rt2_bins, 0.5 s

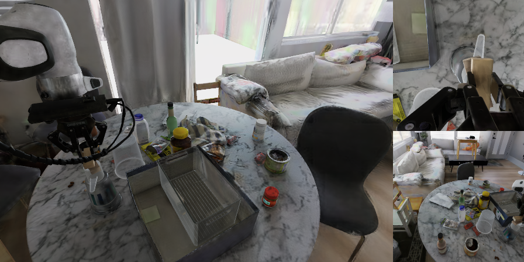R 391 -49 211, -9 -15 -98, -86 52 0, 25. Camera 222 -515 583, 68 46 -57, 57 -82 1

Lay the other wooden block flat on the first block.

0 128 128 128 128 128 129 254
